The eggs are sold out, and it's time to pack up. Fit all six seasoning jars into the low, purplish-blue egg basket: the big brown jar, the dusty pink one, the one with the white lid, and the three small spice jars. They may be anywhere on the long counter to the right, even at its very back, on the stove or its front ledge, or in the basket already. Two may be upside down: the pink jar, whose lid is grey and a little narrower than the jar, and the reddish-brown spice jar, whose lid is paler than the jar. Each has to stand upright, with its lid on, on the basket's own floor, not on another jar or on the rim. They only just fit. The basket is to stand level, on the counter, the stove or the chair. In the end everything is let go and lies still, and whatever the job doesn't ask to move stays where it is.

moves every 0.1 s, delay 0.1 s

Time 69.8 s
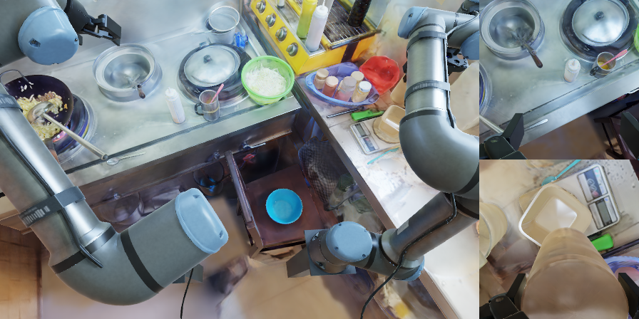C563 R649685424500600500401500510084 L412617390502589546600500496087

R458504561500494500490
R458505561500495500490
R457506561500495500490
R457508560500495500490
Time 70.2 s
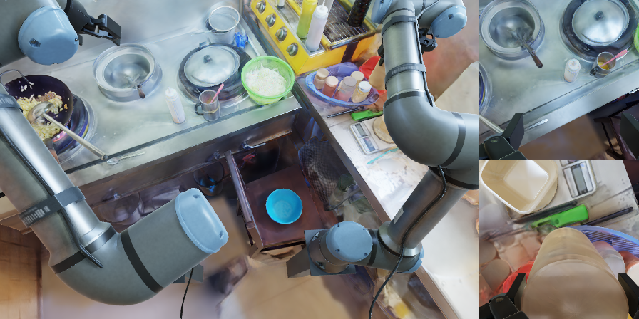C563 R634687446500600500400500503084 L412617390502589546600500496087

R457510560500497500490
R457511559
R461511553
R465511546
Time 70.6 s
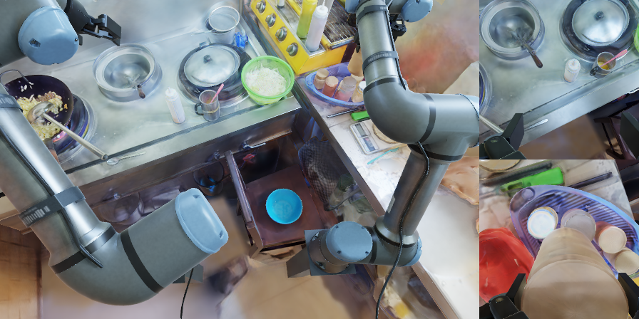C563 R620691465500600500400500500084 L412617390502589546600500496087

R476508531
R483505522
R493502509
R497501504
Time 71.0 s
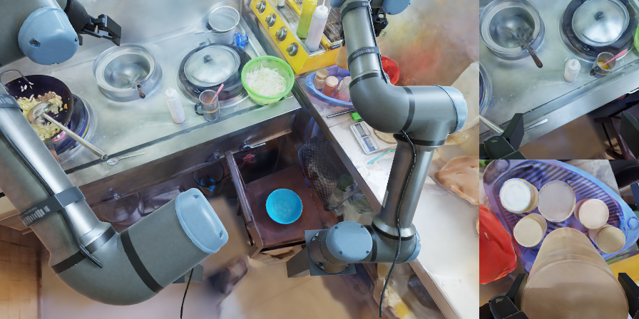C563 R611693476500600500400500500084 L412617390502589546600500496087

hold
hold
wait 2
R500504499
R501508499
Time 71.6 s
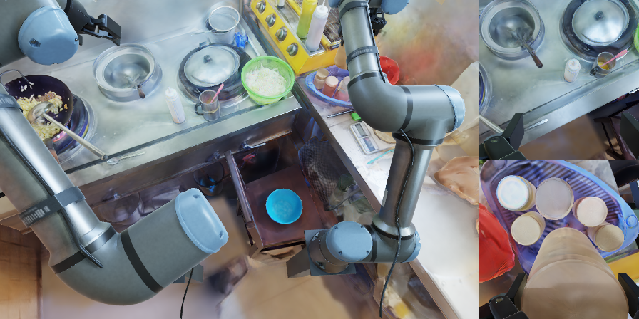C563 R610694476500600500400500500084 L412617390502589546600500496087

R501513499
R501514500
R500516500
R500517500
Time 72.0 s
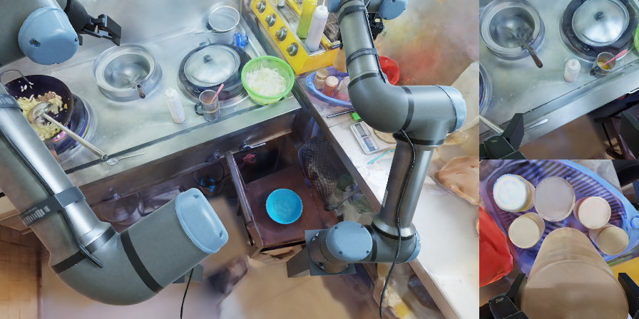C563 R611700476500600500400500500084 L412617390502589546600500496087

R500524500
R500531500
R500536499
R500537499
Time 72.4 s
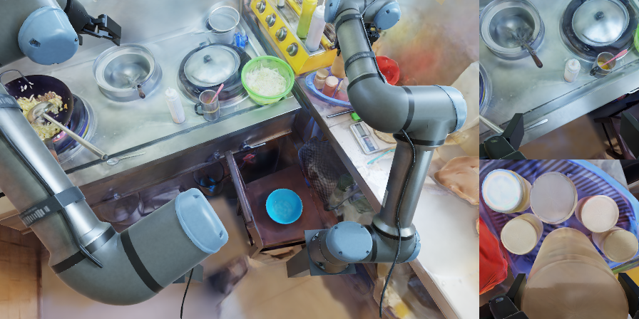C563 R611708476500600500400500500084 L412617390502589546600500496087

R500535500
R500534500
R500527500
R500521499
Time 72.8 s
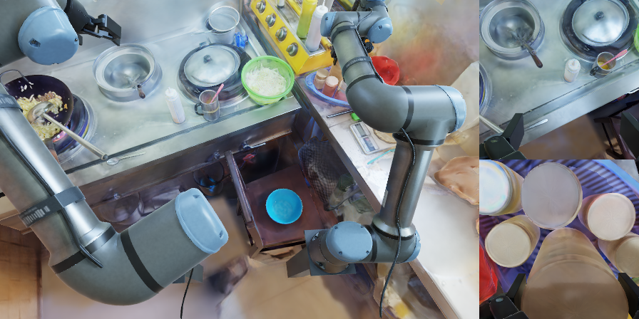C563 R611721476500600500400500500084 L412617390502589546600500496087

R500512501
R500511500
R500506500
R500504500
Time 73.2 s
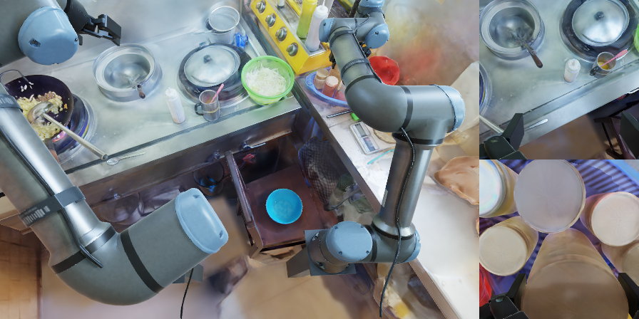C563 R611725476500600500400500500084 L412617390502589546600500496087

hold
hold
hold
hold
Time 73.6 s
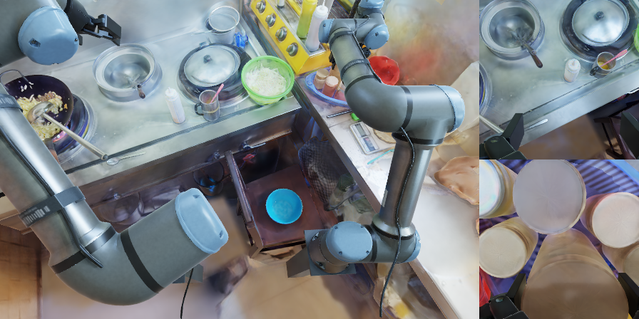C563 R611725476500600500400500500084 L412617390502589546600500496087

R500500500500499500514
hold
hold
hold
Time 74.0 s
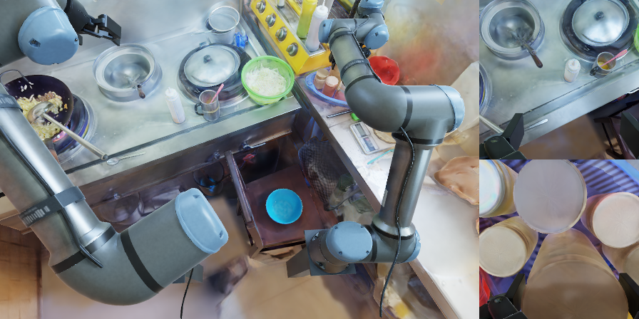C563 R611726476500600500400500499086 L412617390502589546600500496087

hold
hold
R500493500
R500486500
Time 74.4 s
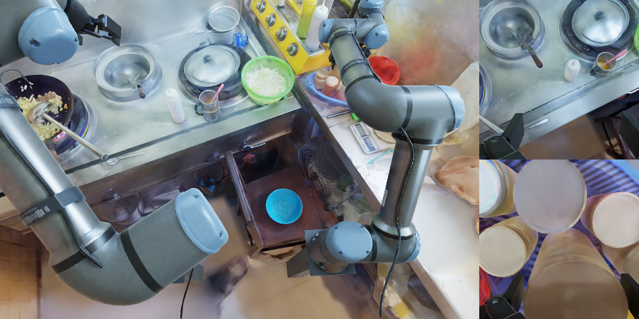C563 R611725476500600500400500500087 L412617390502589546600500496087

R500466500
R500451500
R500433500
R500426500
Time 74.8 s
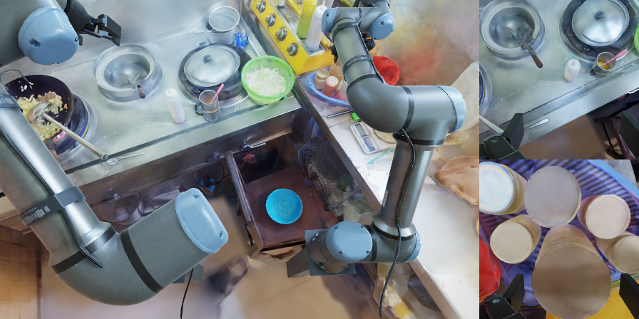C563 R611713476500600500400500500087 L412617390502589546600500496087

R500428500
R500435500
R500457500
R500471500
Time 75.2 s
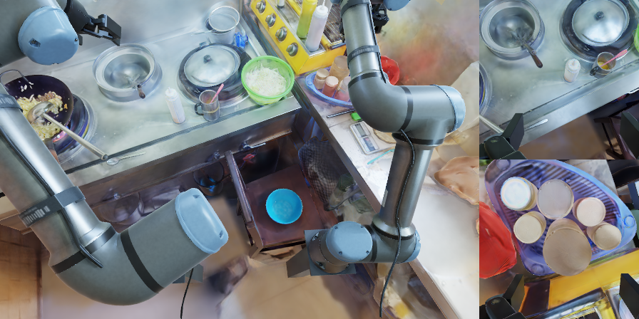C563 R611688476500600500400500500087 L412617390502589546600500496087

R500490500
R500496500
hold
hold
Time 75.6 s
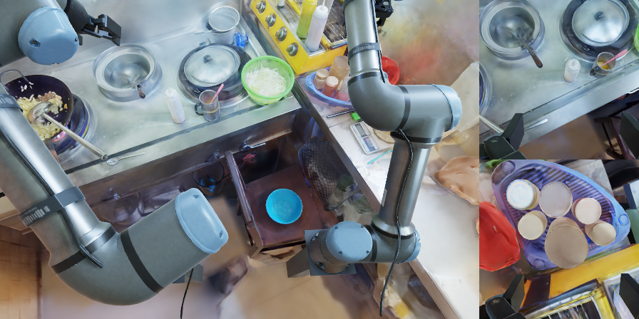C563 R611683476500600500400500499087 L412617390502589546600500496087

hold
hold
hold
hold
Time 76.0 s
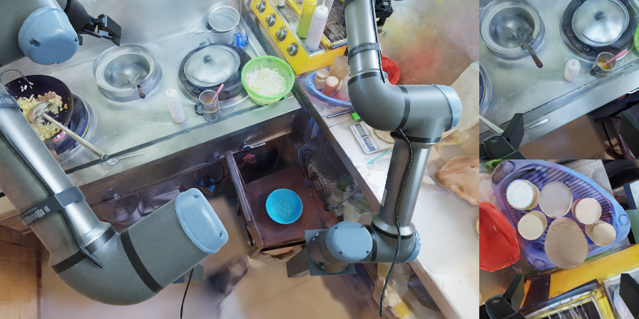C563 R611683476500600500400500499087 L412617390502589546600500496087

hold
hold
hold
hold
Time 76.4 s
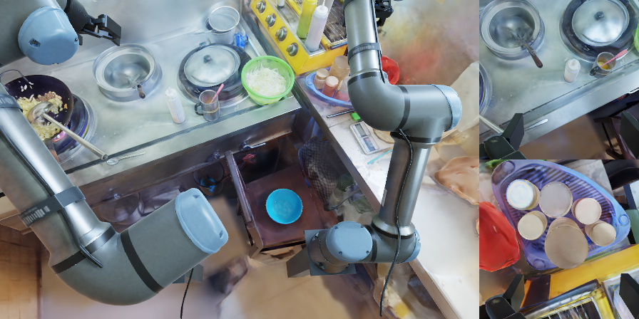C563 R611683476500600500400500499087 L412617390502589546600500496087

hold
hold
hold
hold
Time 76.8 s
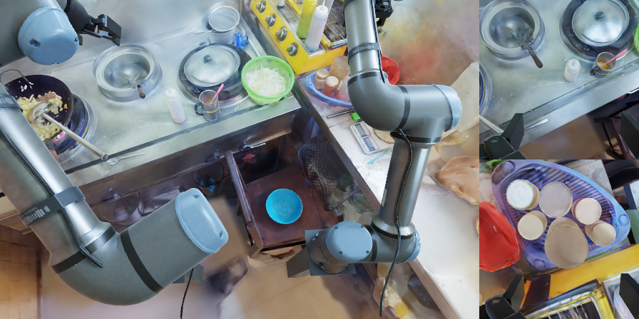C563 R611683476500600500400500499087 L412617390502589546600500496087

done
